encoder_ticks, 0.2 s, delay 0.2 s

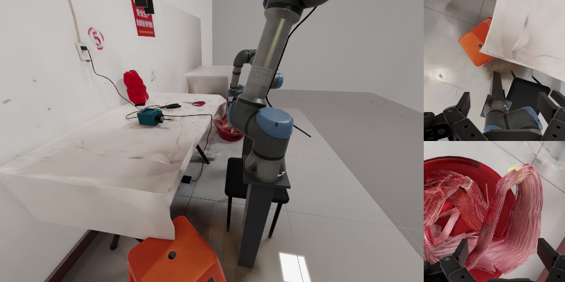R joints -157 -160 -90 -16 108 -184, 205 -1033 426, 32 5 -95, 84 44 31, 87. L joints -51 -73 -79 -117 90 20, 334 512 1215, 0 0 -100, 31 -95 0, 86. Camera 121 932 1159, 14 -84 -52, -99 -16 0
258,228,1023,1869,3281,-48,87,1466,1214,1144,713,3078,2274,86

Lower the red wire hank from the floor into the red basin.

239,171,987,1973,3346,132,88,1466,1214,1144,713,3078,2274,87
